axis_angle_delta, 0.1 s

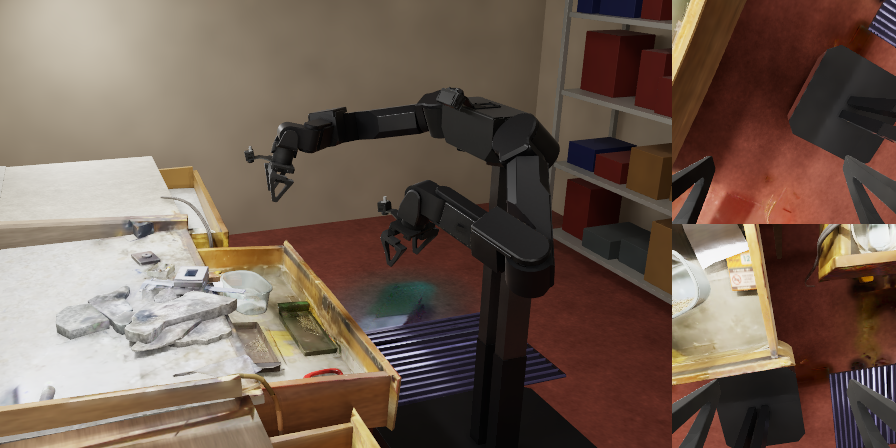R 604 -277 99, 27 -4 -96, -16 -99 0, 99. L 401 151 45, 13 -25 -96, -89 -46 0, 99. Base. Camera 1135 1673 739, -32 -88 -34, -94 35 0

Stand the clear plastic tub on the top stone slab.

right position: 0.0 0.0 0.0
left position: 0.0 0.0 0.0; rotation: -0.67 0.42 0.61 0.1
base: 1.0 0.1 0.0
